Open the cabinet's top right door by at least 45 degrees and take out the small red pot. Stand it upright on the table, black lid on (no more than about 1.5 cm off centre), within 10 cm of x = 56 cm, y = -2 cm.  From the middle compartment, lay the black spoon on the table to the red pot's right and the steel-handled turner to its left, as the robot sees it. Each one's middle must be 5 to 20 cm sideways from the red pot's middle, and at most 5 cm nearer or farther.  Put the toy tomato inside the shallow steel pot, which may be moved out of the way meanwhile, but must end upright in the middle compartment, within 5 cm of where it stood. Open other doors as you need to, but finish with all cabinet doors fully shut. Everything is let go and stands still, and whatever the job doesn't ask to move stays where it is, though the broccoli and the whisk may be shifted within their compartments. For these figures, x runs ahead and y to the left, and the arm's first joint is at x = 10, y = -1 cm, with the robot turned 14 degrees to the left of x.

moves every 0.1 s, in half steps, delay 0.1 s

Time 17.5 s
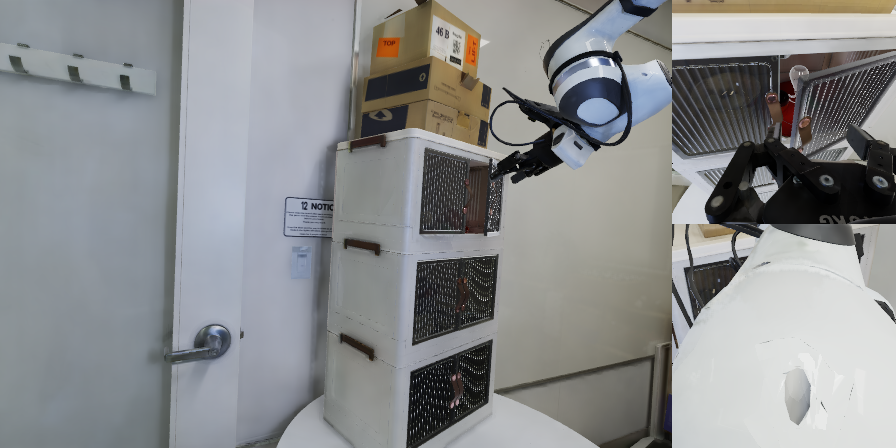C502 R604474460464544582591498541078e636411307

R488474549496532505506
R488492561496520505500
R490504572497514502500
R492508575497510502500
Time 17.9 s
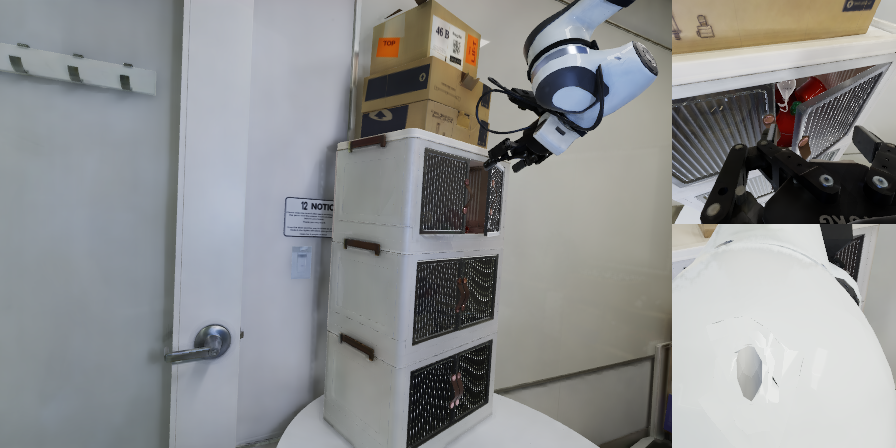C502 R602468462473544586595499530086e634412310

R506506567497510502500
R518504557498510504500
R527502540499508503500
R530498526500506504500
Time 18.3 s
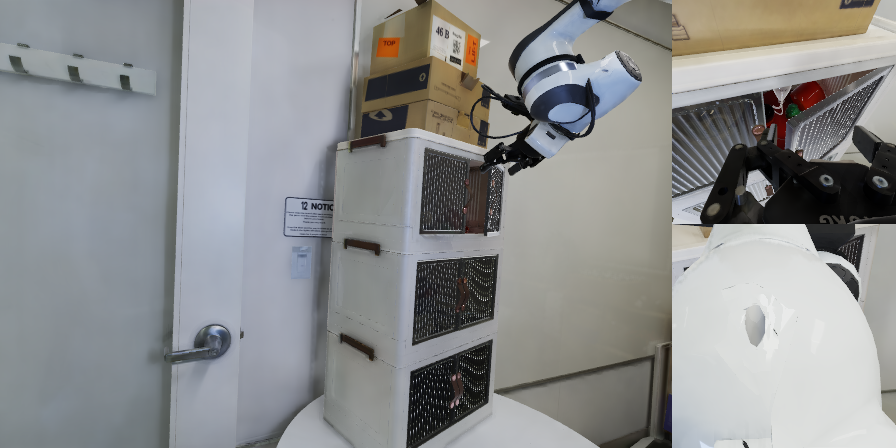C502 R604470469475546585596499528086e632412315

R531496512
R530494503
R535494495
R535494488
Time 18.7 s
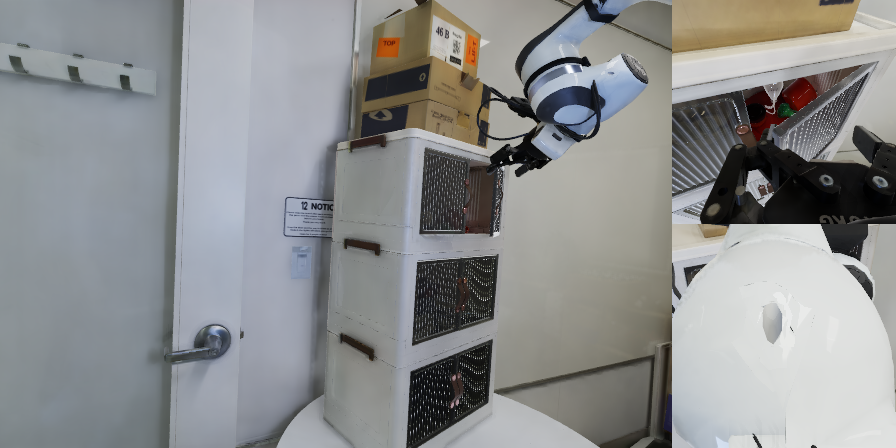C502 R609470470477546586596499526087e633412315

R535496481
R534498479
R533498477501498502500
R533498477
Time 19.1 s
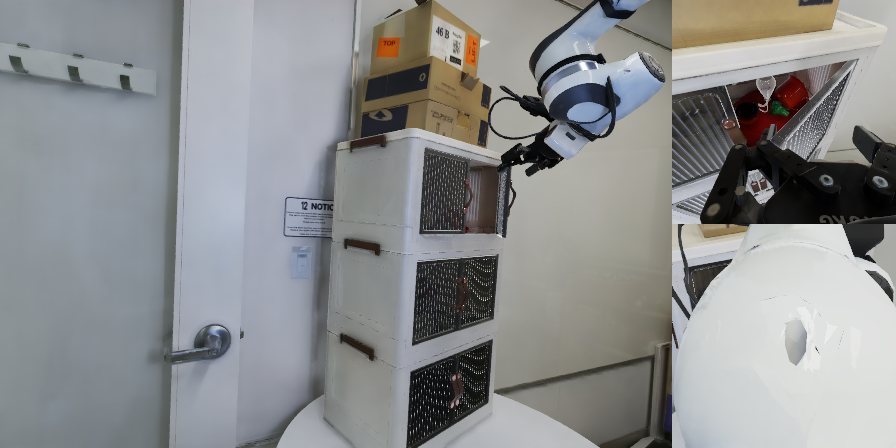C502 R615470468477545586597499526087e635412312

R534498479
R535498481
R535498484
R536498485501498502500
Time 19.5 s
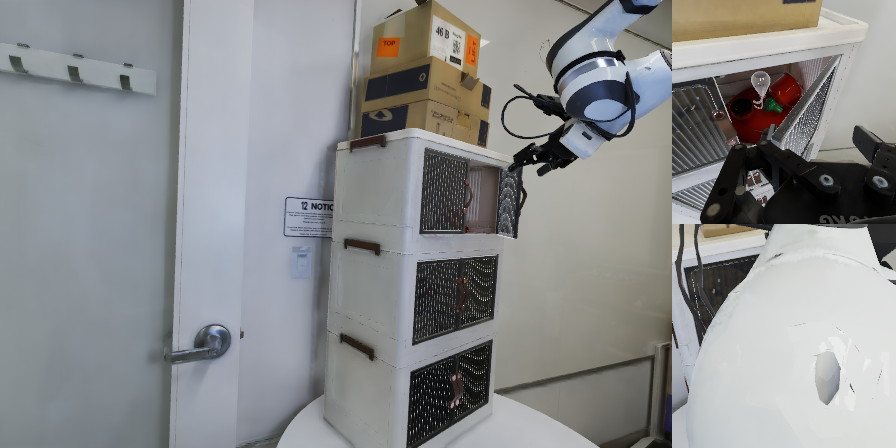C502 R621469465477545586596500526087e637411309

R535498488
R531498493
R526498496
R515498498
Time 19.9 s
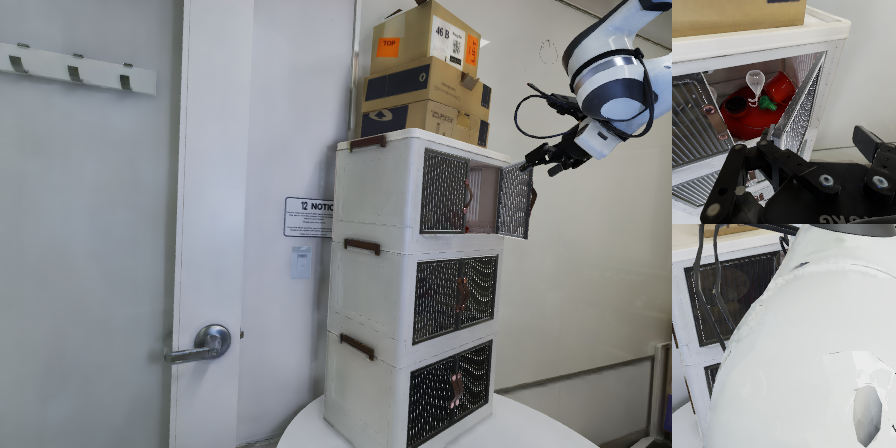C502 R627469463476544586596500527087e638411306

R511500498
R512500500
R514498501
R517498501502496499500
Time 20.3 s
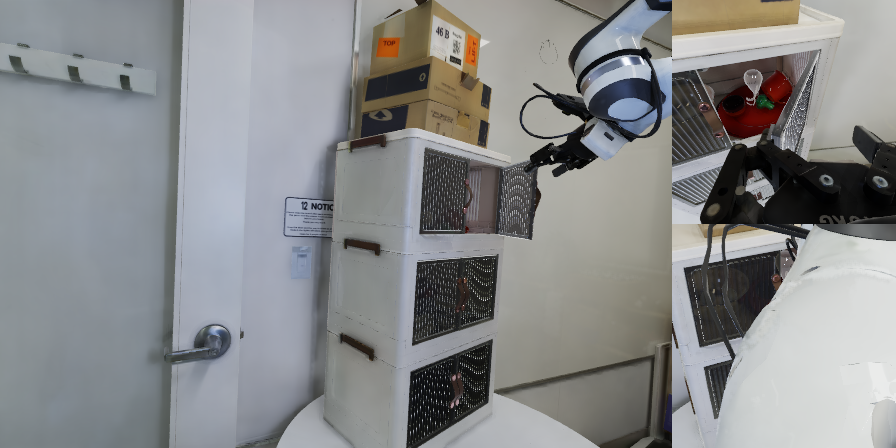C502 R630470463476544586596500527087e639411305

R514498501
R509498499
R504498500
hold
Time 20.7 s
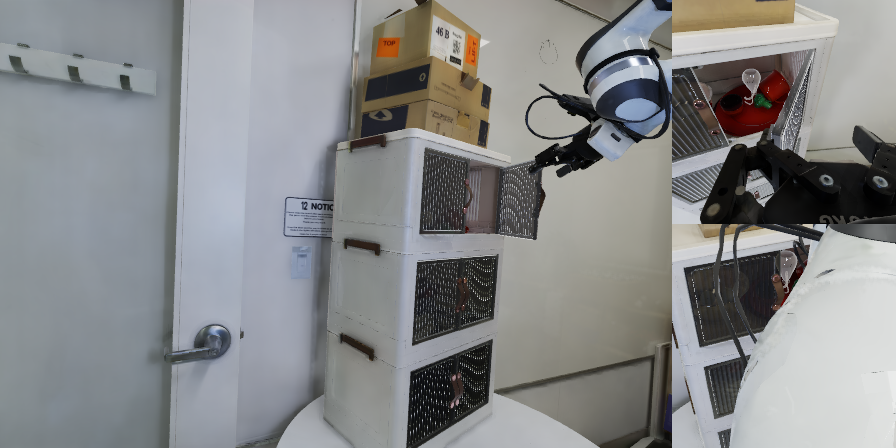C502 R632470463475544586596500528087e640411305

R497496502
R497496502
R497496502
R497498502
R499498503
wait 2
R516498504
R535498504
R551498506
R561500507499500503500
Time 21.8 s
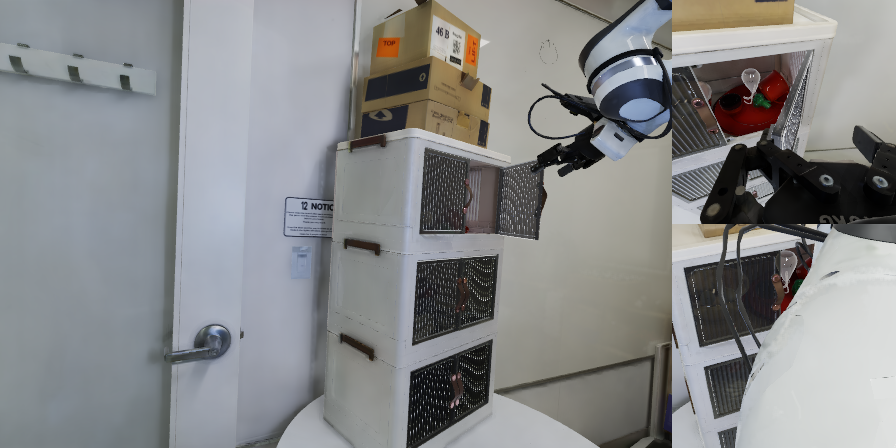C502 R634469463474544586596499529087e640411304

R544500506
R539500507
R533502508
R531502509
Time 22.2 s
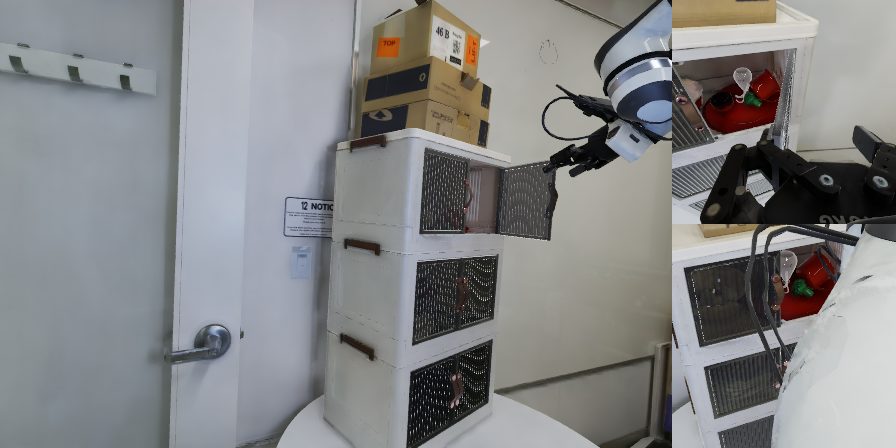C502 R642469464474544586595499530087e641411304

R524502509
R521500511
R520500514
R521500515
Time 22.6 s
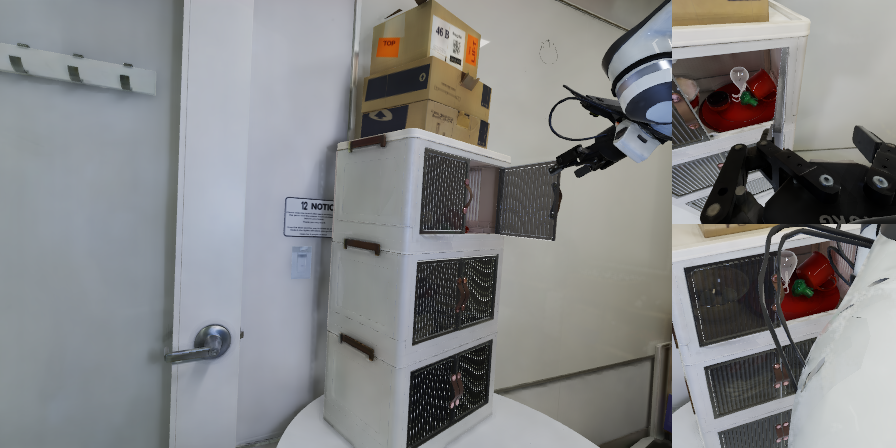C502 R645469464474544586595499530087e641411304

R522500517
R523500519
R521500520
R517500520
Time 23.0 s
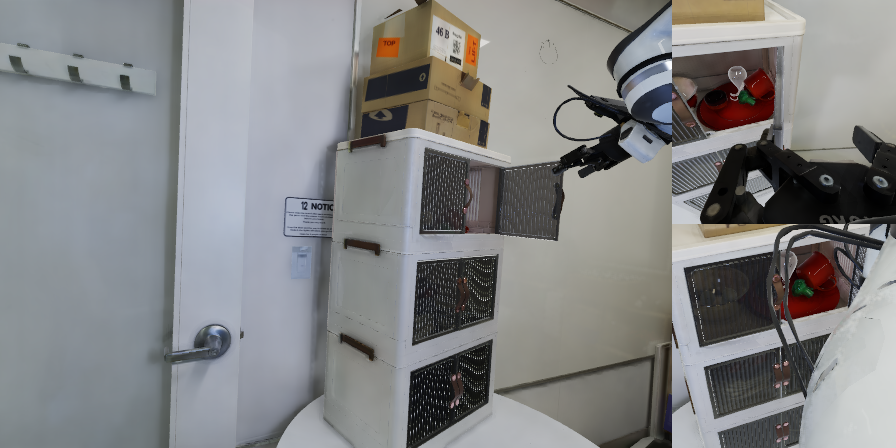C502 R648469464473544586595498530087e642411304

R513502520
R508502521
R507502519
R507502519
R507502519
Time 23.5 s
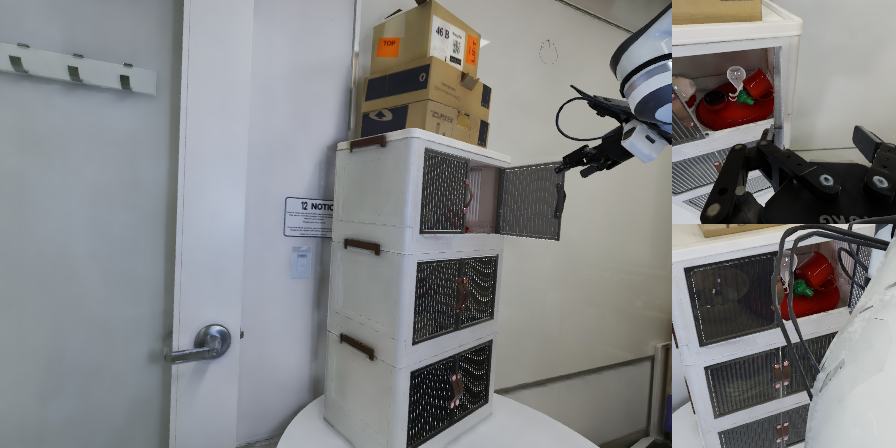C502 R649469464473543586595499530087e642411305

R506502517
R504502514
R502502508
hold
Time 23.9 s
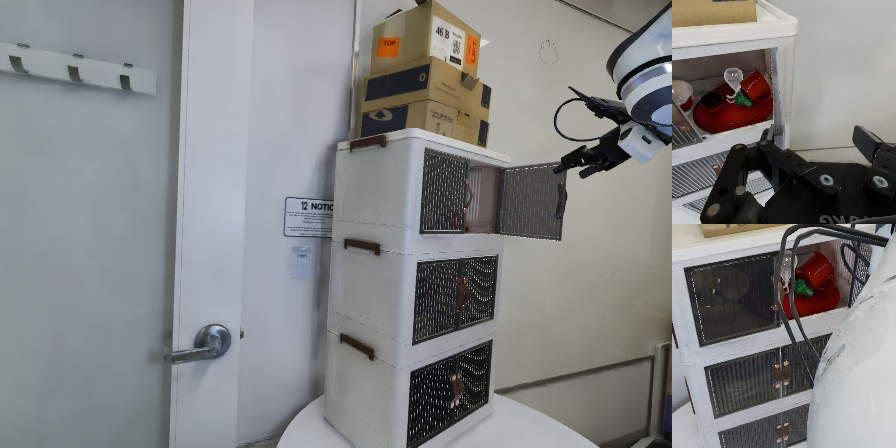C502 R649469466474544586596500529087e642411307

hold
hold
R501498497
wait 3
R498498497
R498498497
hold
R505490469
R511480442
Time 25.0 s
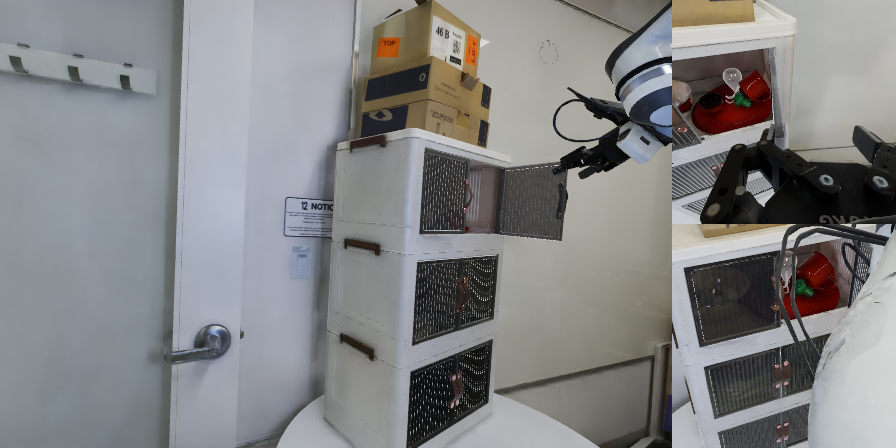C502 R650469467474544586596500529087e642411307

R511482442
R512480420
R513482406
R508490420
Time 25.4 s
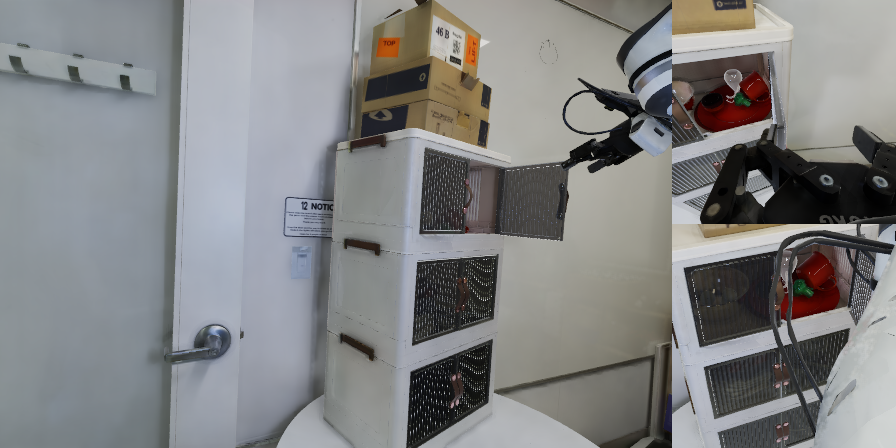C502 R652466461475544586596500528087e643411301

R472500428498492501500
R436510438498486501500
R411516442497482499500
R425516454497486499500
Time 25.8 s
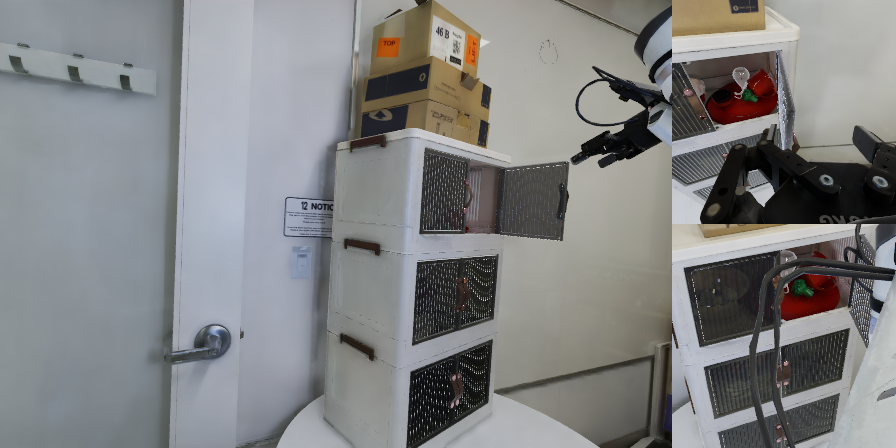C502 R650464453472543586595500531087e644411292

R422514454497484499500
R419514451497484499500
R408514449497482499500
R426512456498486501500
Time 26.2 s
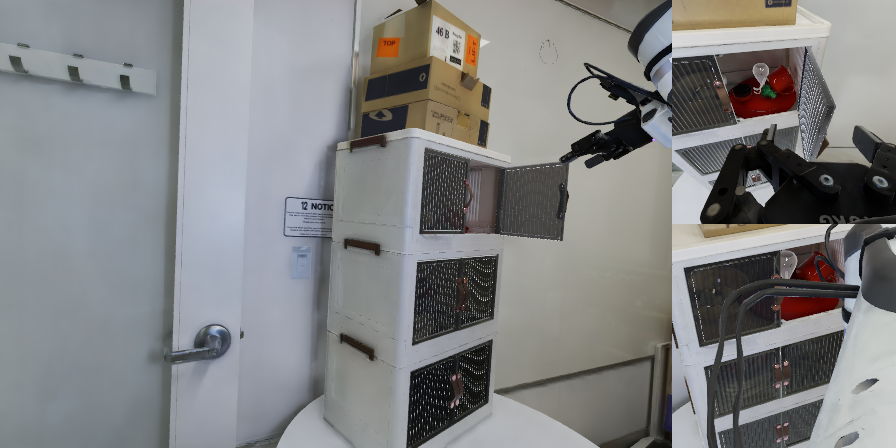C502 R639465448466544583592500538087e644412287

R423514470498480501500
R419518482498474501500
R421520490498474501500
R419524505502470499500
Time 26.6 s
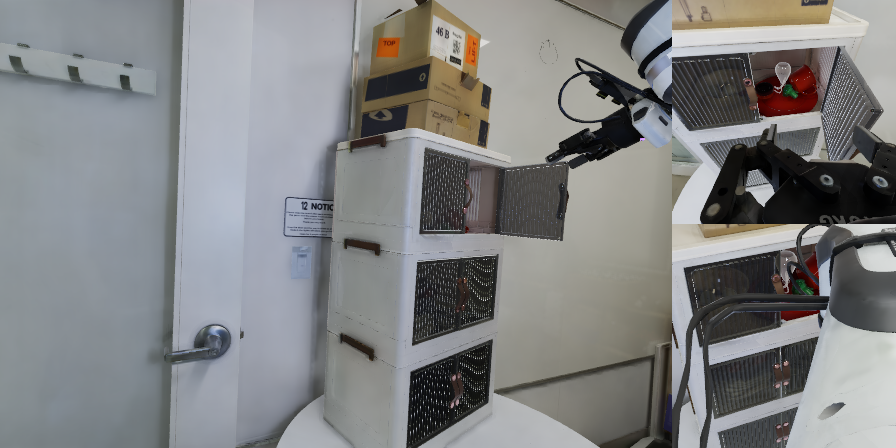C502 R627466445457545579588501547087e644412285

R418528522502464499500
R422528534503466498500
R424526549504466500500
R421524558504464500500
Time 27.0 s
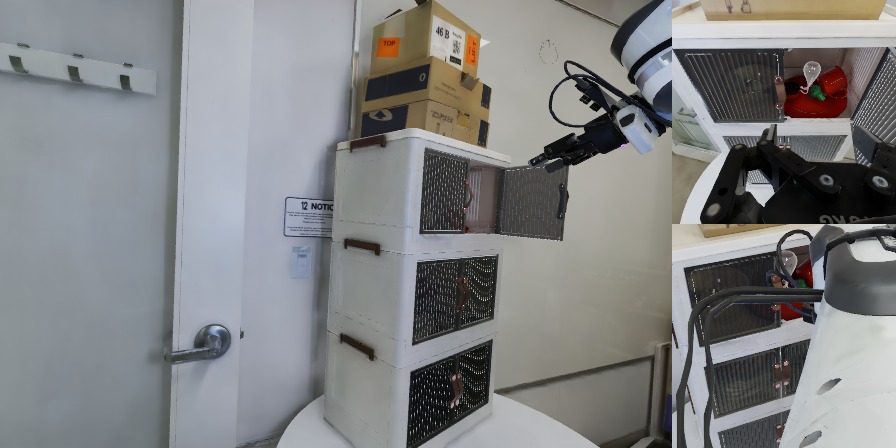C502 R615470445445545570579502561087e644411289

R425522558505466501500
R423522561505466501500
R418522562505464501500
R422520560507466503500
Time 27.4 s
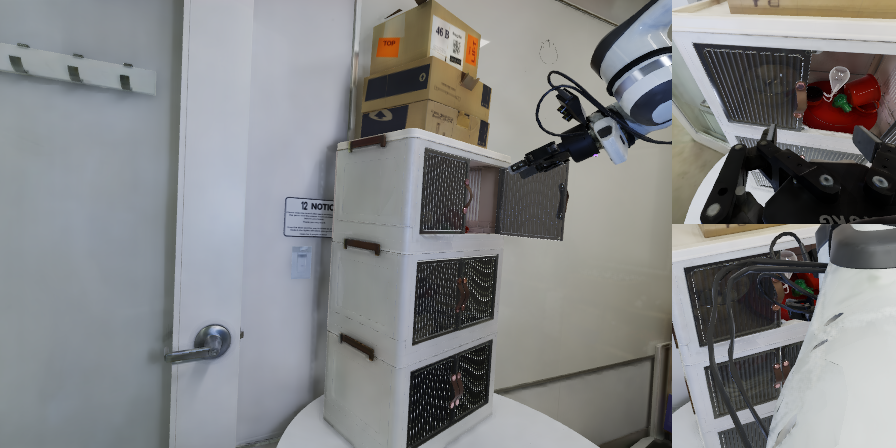C502 R604473451433545559567502575087e642411300

R418522562507466503500
R416522563508464502500
R423520559508468502500
R427516557505478501500
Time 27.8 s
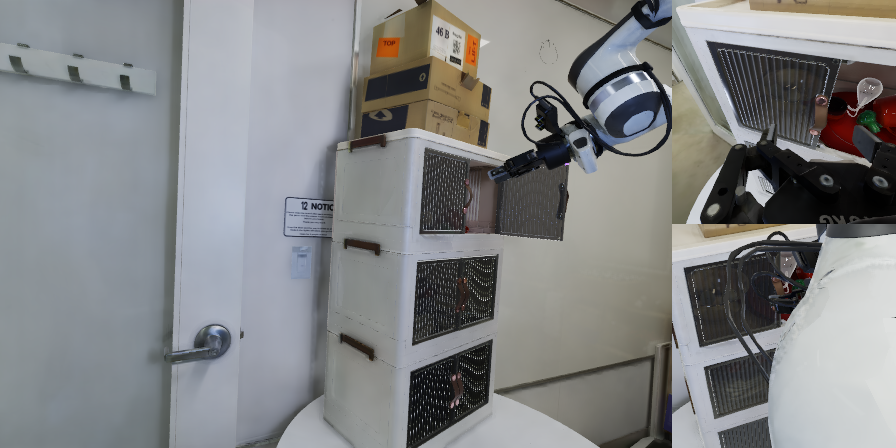C502 R592476456423544546552502585087e639412312

R426510552505488501500
R423504547505492501500
R419500545505496501500
R433500525
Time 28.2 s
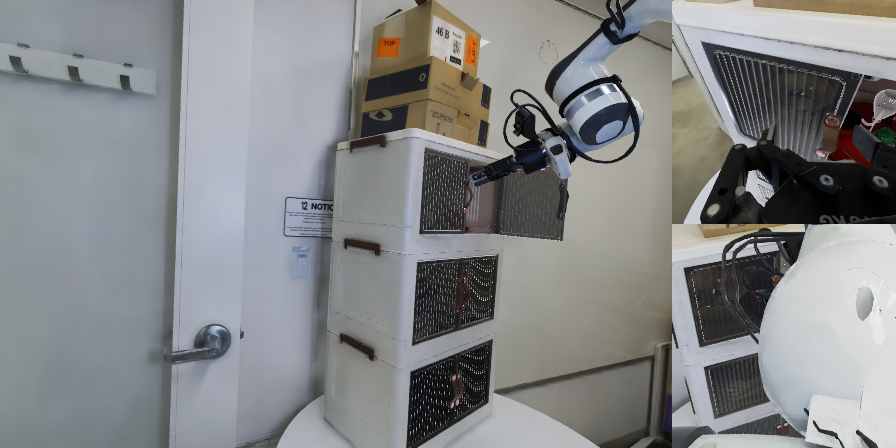C502 R583477461419543540545502589087e636414321

R449502508
R471502492
R484500477
R494500466502504503500
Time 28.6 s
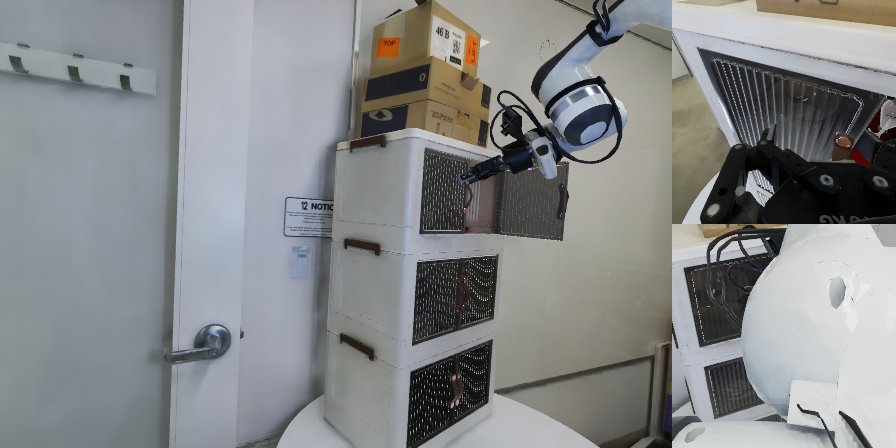C502 R577477463419543540545500589087e634414323

R501500455502506503500
R504500446502506503500
R506500440503506501500
R504502434503506501500
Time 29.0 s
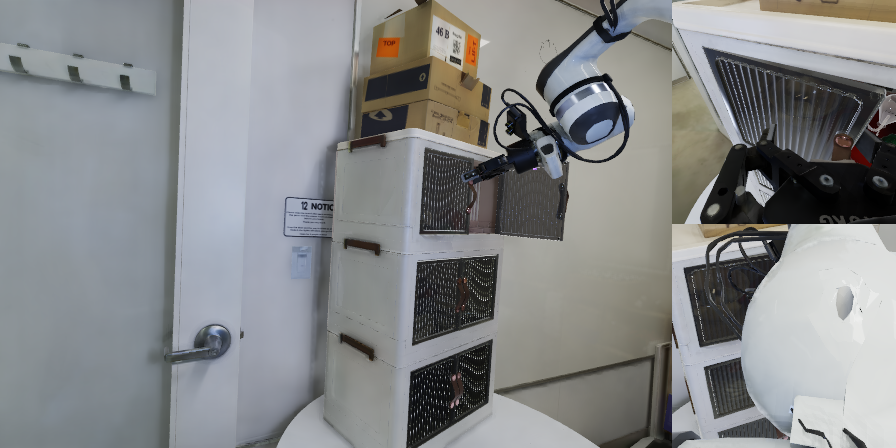C502 R579477460420543542547501588087e635413319

R504502430504506502500
R501502422504506502500
R499502414504504502500
R496502409503504501500
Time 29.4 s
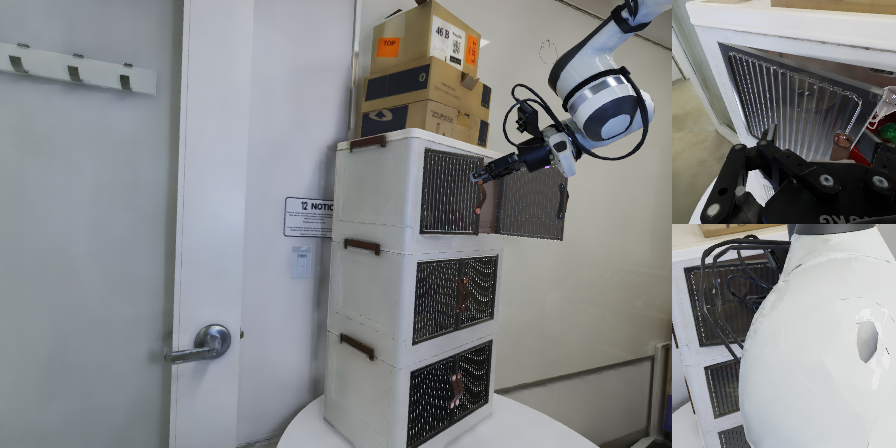C502 R583477454422543545550502586087e638412312

R494500405504504500500
R490500407504504500500
R492502411505506501500
R494502414505508501500
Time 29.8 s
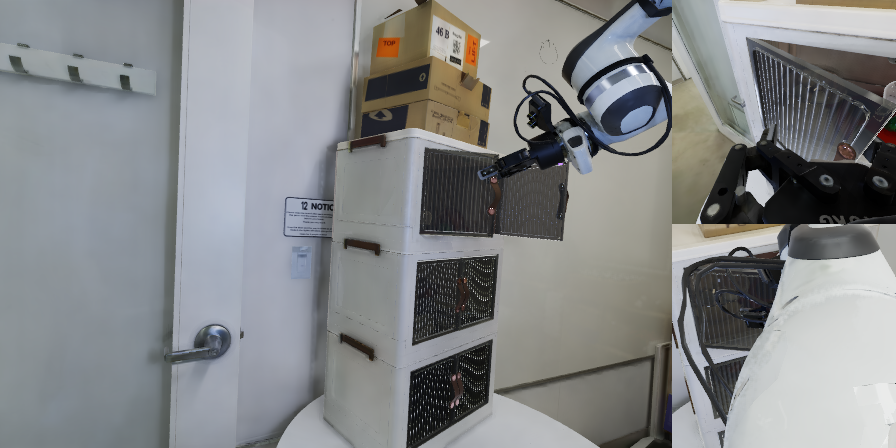C502 R583477443422543546551502586087e641411302

R496504416504508500500
R492504418504508500500
R490504419504506500500
R487504421503508501500
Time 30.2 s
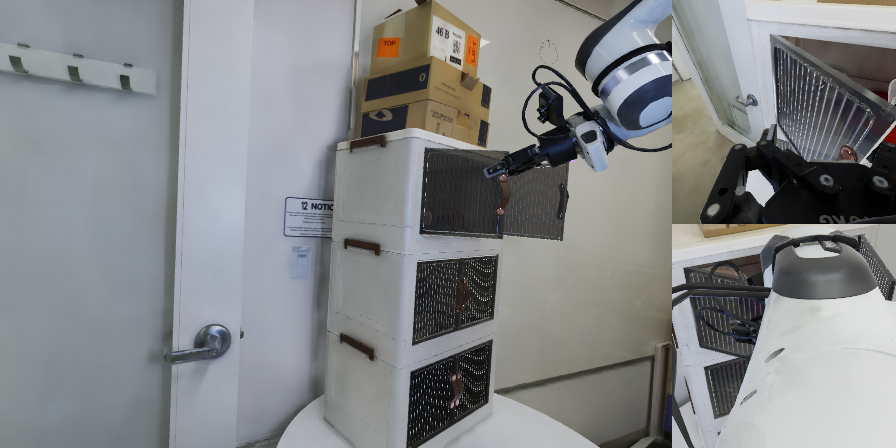C502 R582477434423543548554501584087e643411293

R484504423503508501500
R480502425503508501500
R478502426503508501500
R476502426500508500500
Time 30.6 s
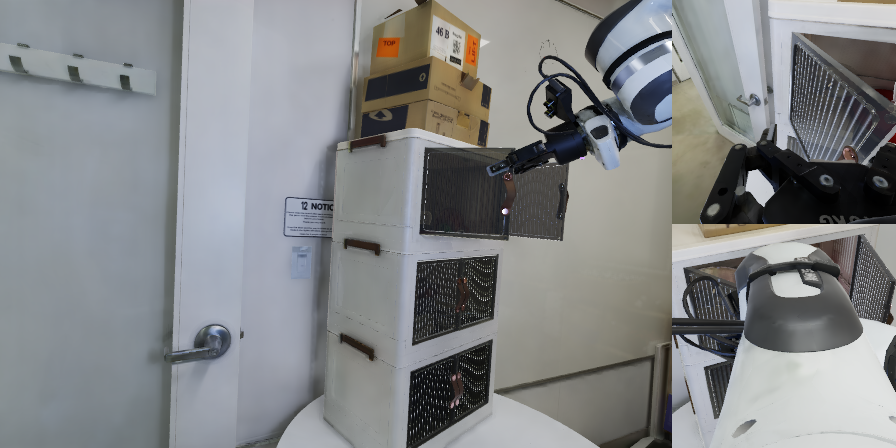C502 R580477425425542550556500583087e646412284

R474502427500508500500
R506502429501512502500
R542502430501516502500
R565502434502518503500
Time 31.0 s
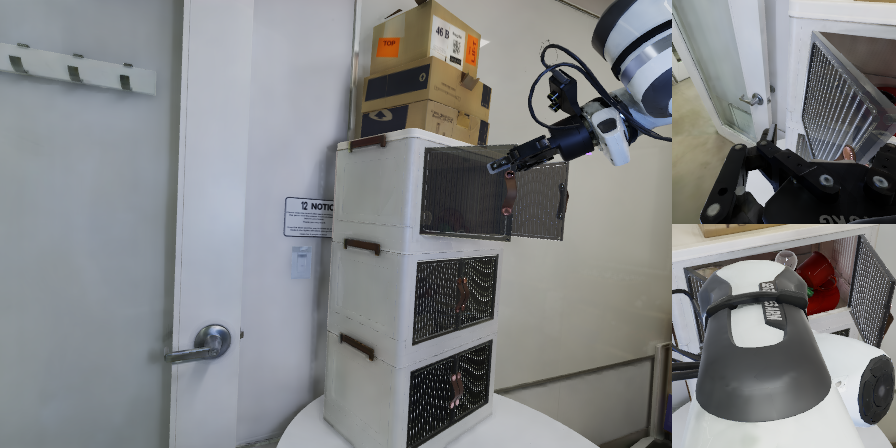C502 R577477417426543553558500581087e648415276

R584504453502524503500
R598508473502528503500
R585510486501526502500
R581514509501528502500
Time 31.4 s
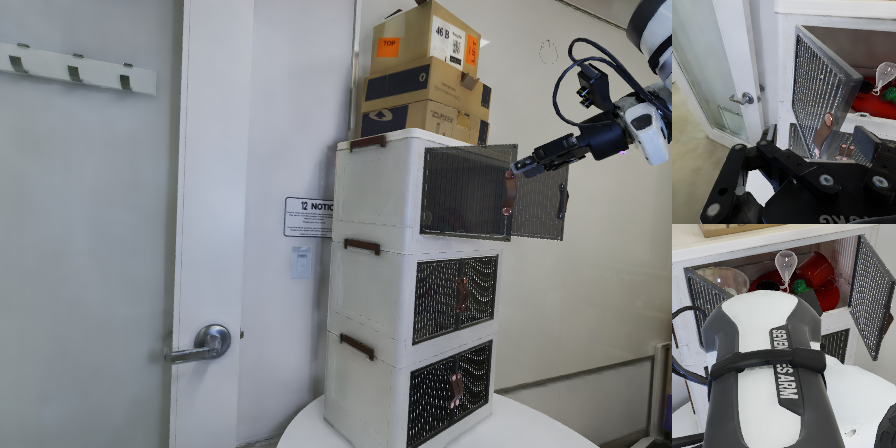C502 R588477412432542560566500575087e651419266

R577516530501530502500
R573518540501528502500
R558524561503522501500
R544528576503516501500
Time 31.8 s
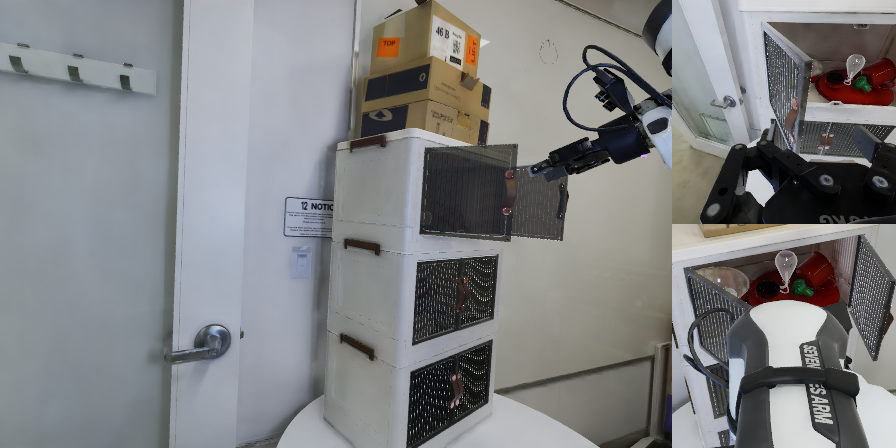C502 R599478415440540569576501565087e650419265

R532528586503512498500
R519528589502508496500
R510526581502504496500
R503522571
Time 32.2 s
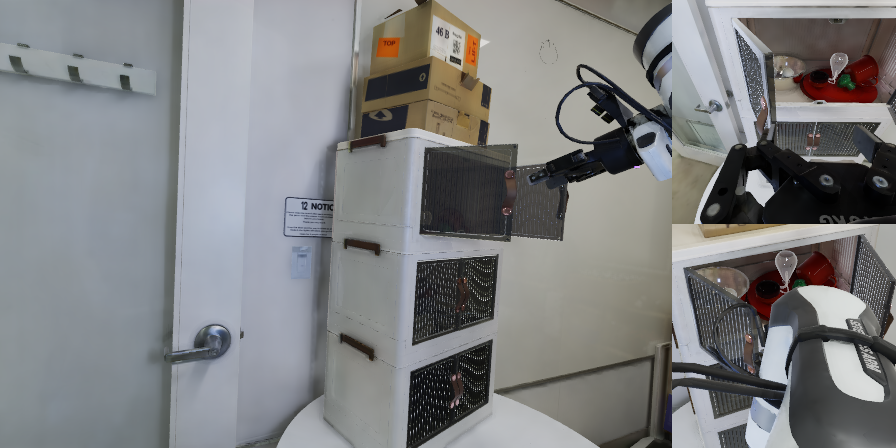C502 R603481424444539573579501561087e647415273

R503518559
R502512550
R503510543
R502508538
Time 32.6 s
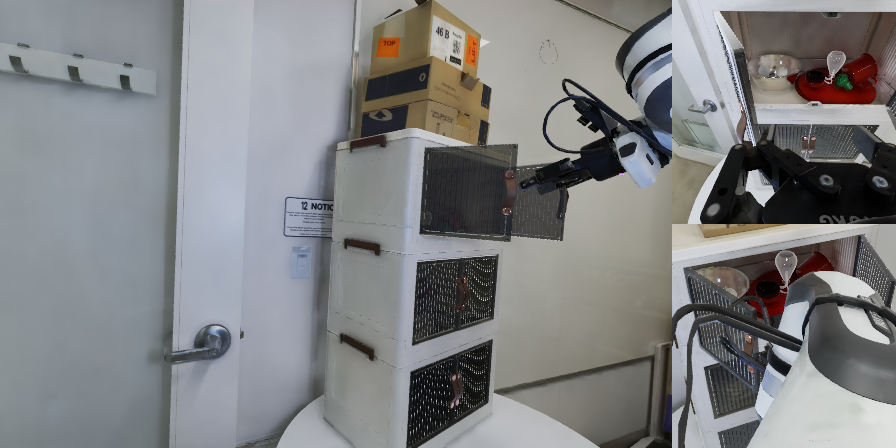C502 R603483430444540572579501561087e644413281

R502508534
R504508533
R503508528
R503506524
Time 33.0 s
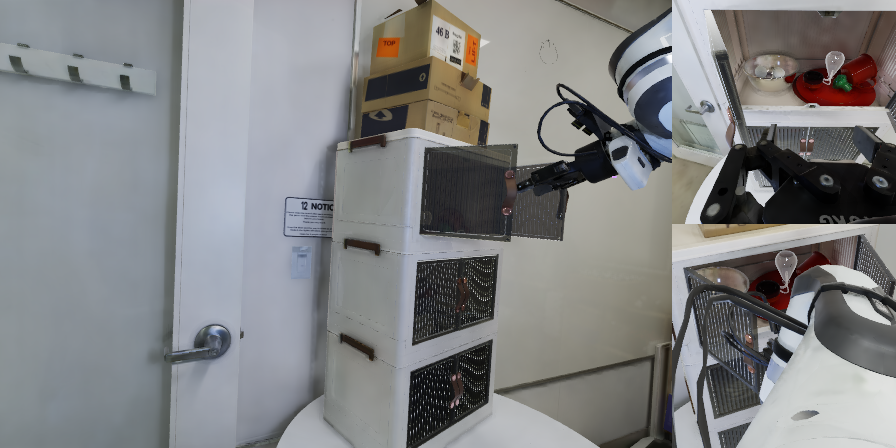C502 R603484434444540572579501561087e643412285

R503504520
R502504515
R503504512
R502504511
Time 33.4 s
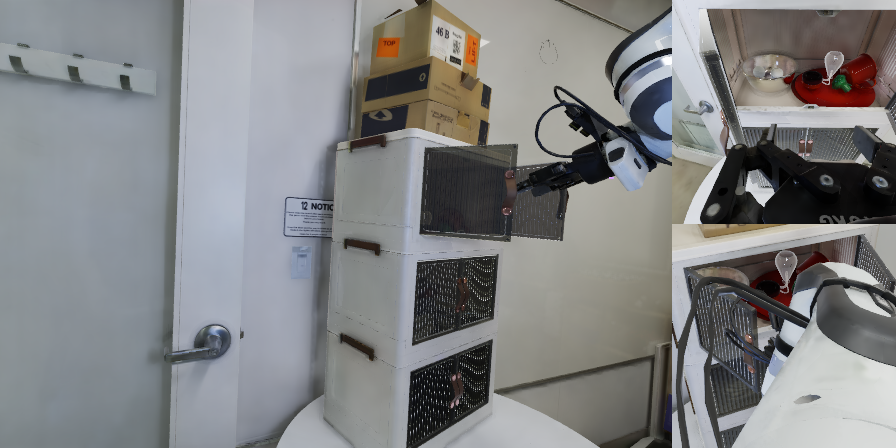C502 R603485435444540572579501561087e643412287

R504502510
R504502510
R502502508
R500502504
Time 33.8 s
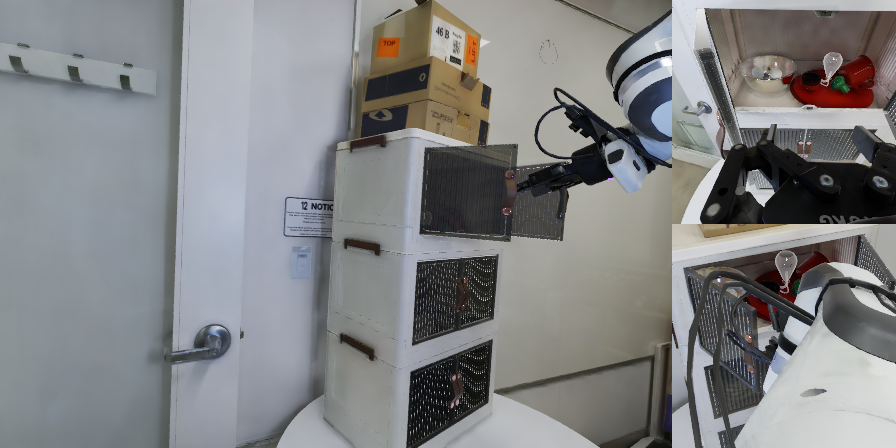C502 R604485436444539573580500561087e643411288

hold
hold
hold
hold
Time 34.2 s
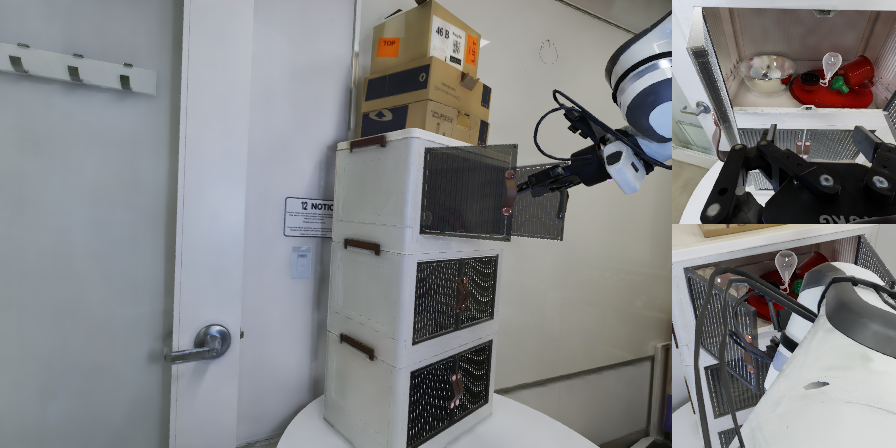C502 R604485437444539573580500560087e642411289

R487508524501500502500
R475516551502498503500
R465528573504496502500
R472530566
R473534575500496500500
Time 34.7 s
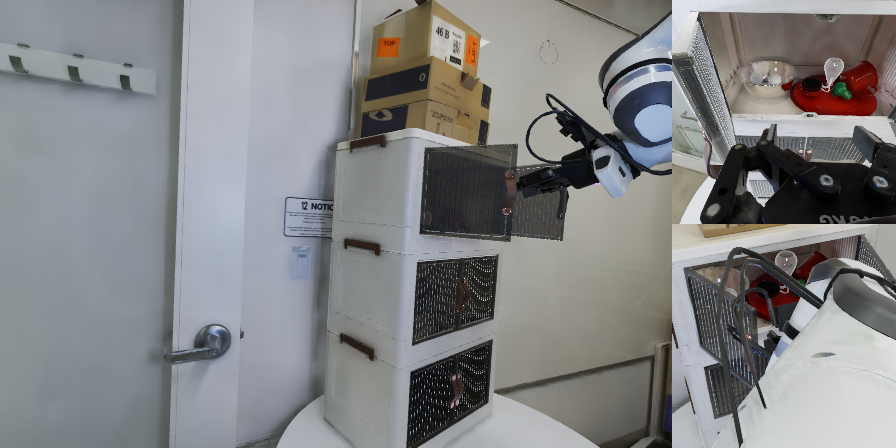C502 R600486442443536573579500561087e641411295

R473532582
R469530591501496502500
R477526573
R480528578500496500500
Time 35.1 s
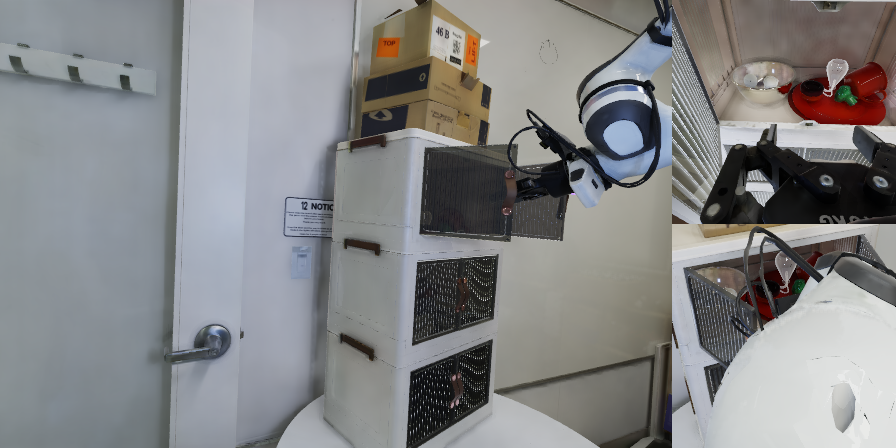C502 R596490452441535572577500563087e637411307

R483528583500494500500
R481528591503494501500
R485526575
R484530578499494498500
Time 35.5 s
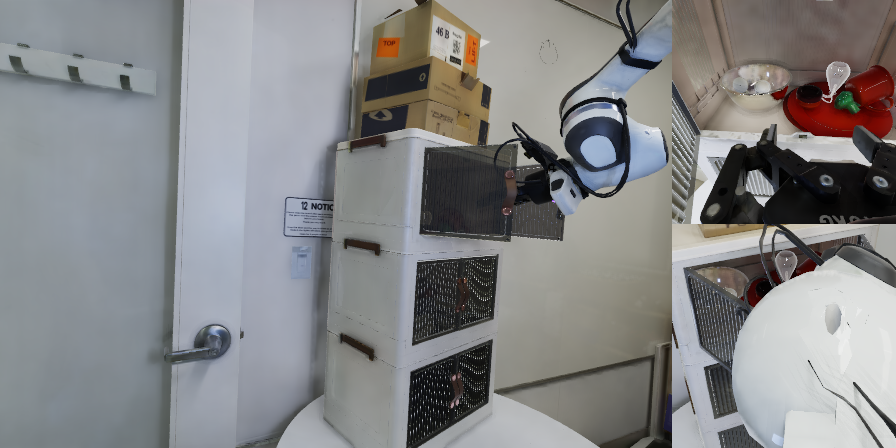C502 R594493463439534571576500565087e635413319

R482530581499492498500
R478530591500490500500
R483526571497492499500
R473532571497492499500
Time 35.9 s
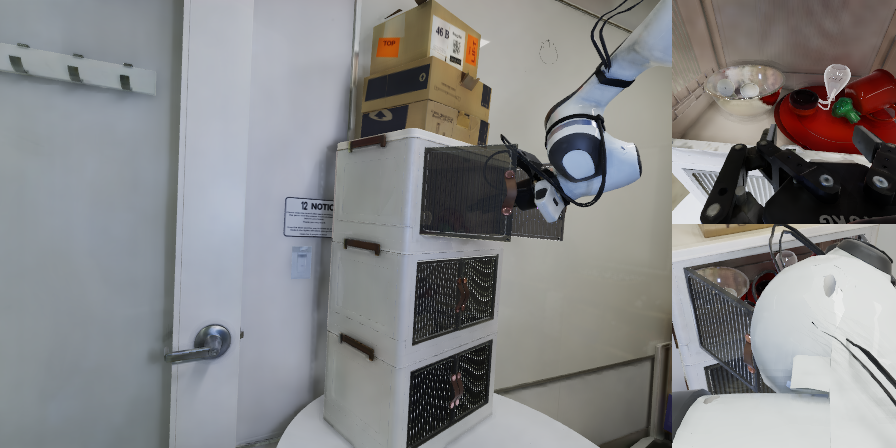C502 R592496475436532570574499567087e633417330

R464532567496494500500
R455530565496494500500
R462526549494494501500
R458526539493494500500
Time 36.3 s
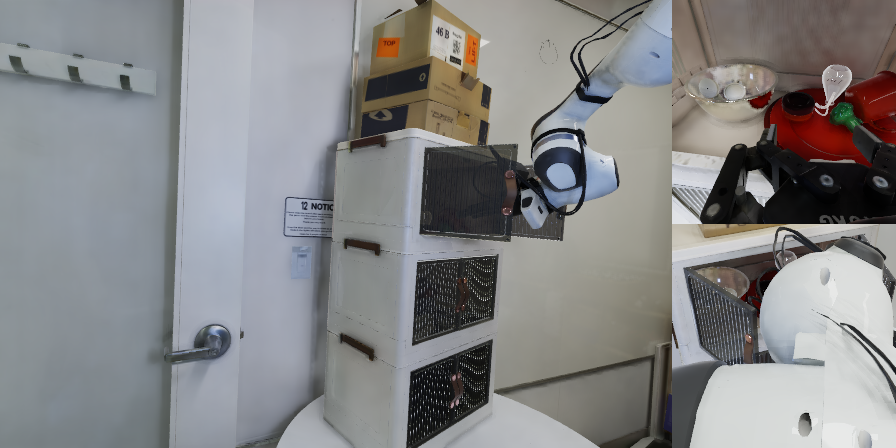C502 R589499484435531569572498569087e631422339

R459522532493494500500
R457518526493496500500
R460516522493496500500
R464516517493496500500
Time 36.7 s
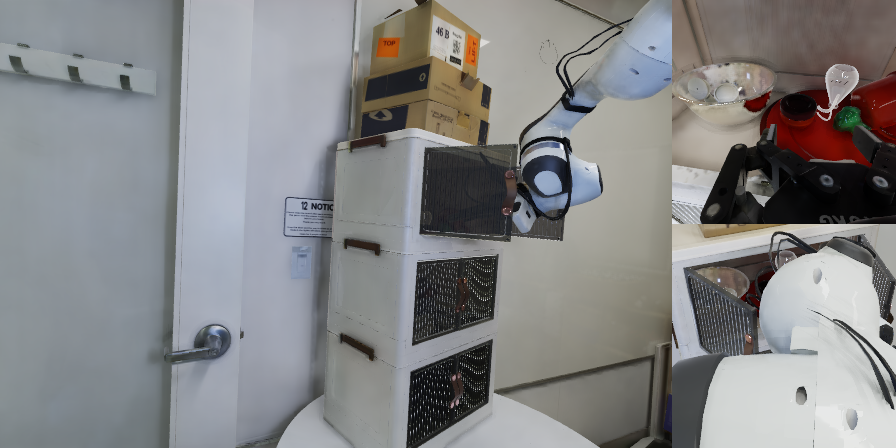C502 R585502489433531568571498571087e629425345

R469514514493498500500
R472514512493498500500
R474514511493498500500
R473514509493498500500
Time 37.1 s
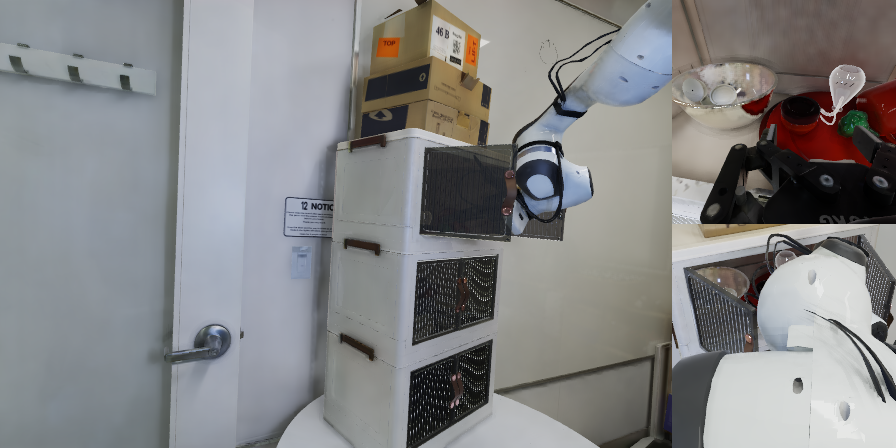C502 R582503492433531567570498571087e628428348

R476512507491498501500
R479510504491498501500
R483508499493500500500
R484506496493500500500
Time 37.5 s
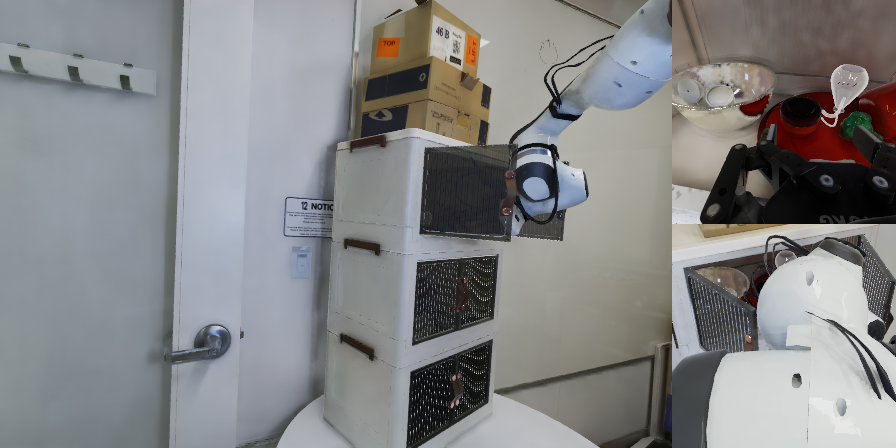C502 R581504494432531567570498572087e627429349

R485506495493500500500
R485506495493500500500
R488506496493500500500
R493506497
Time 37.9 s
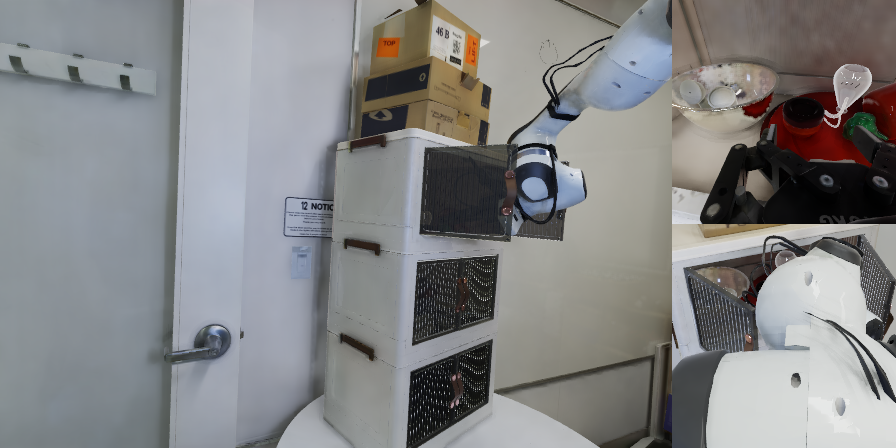C502 R580504493432531566569500572087e627429349

R497504499
hold
hold
hold
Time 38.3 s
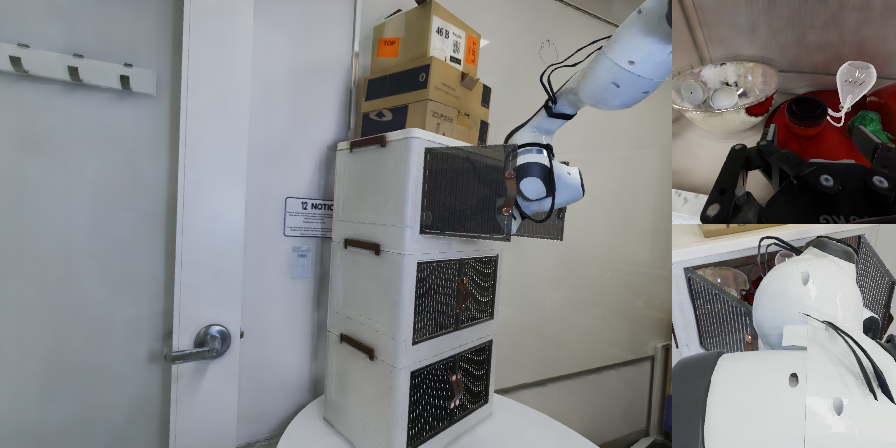C502 R579505493432533566570501572087e627429349

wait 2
R484510517
R467520534502498499500
R469520533
R463526539
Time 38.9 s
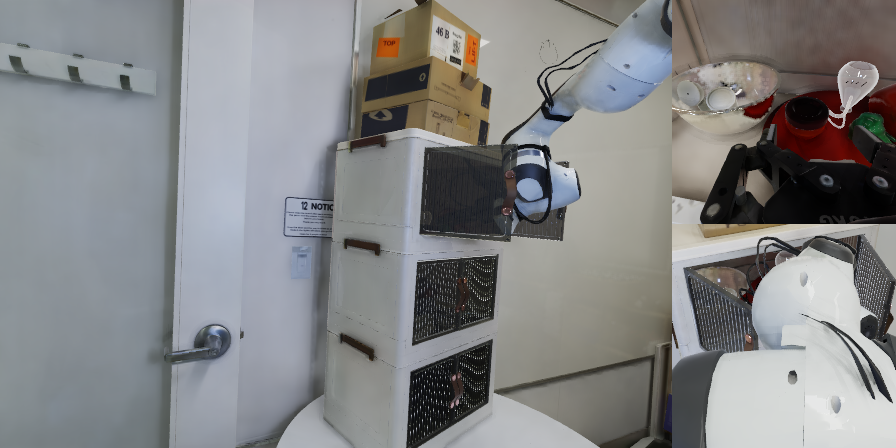C502 R577506495432533565569500572087e626431351

R464524541500498500500
R467520539
R471516537
R475514532
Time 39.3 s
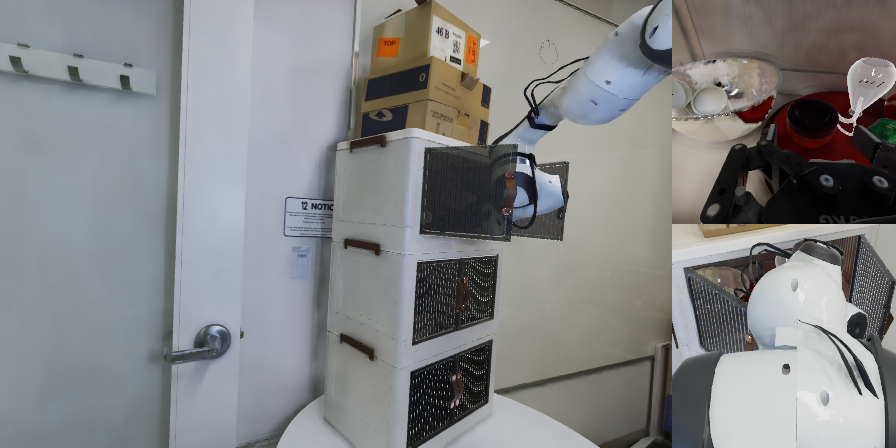C502 R572509499431533564568501573087e623436356

R479512527
R485508521
R487506517
R487506517
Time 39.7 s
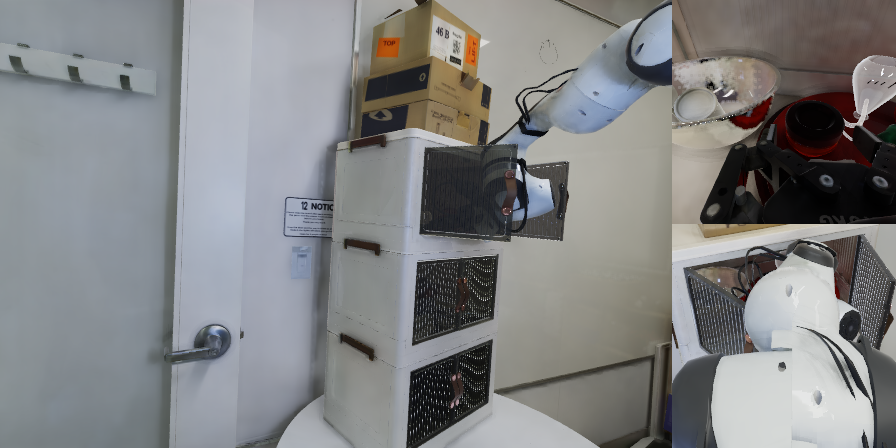C502 R569511503431533564568501573087e622439359

R486506516
R484506517
R485508514
R490506511
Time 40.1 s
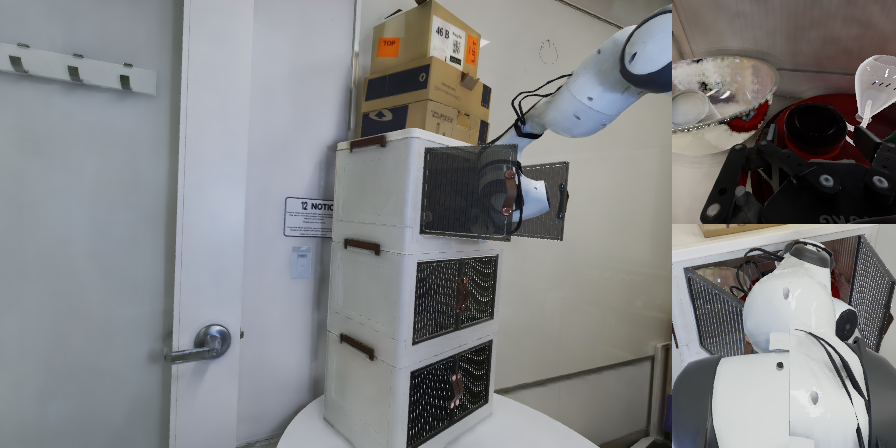C502 R567512505431533565568501573087e621441360

R493504507
R496500505
hold
R498498501500500500469
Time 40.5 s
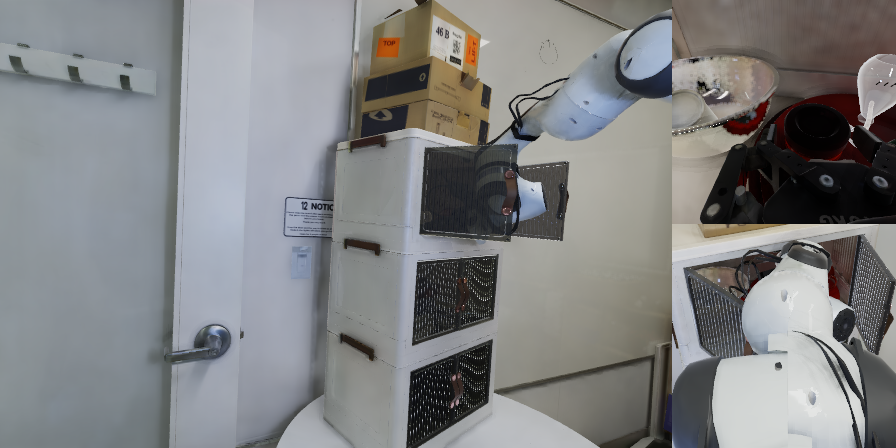C502 R566513506431533565569500573087e620442361

R498500501500500500469
R498500501500498500471
R498502501500498500482
R500502500500500500490
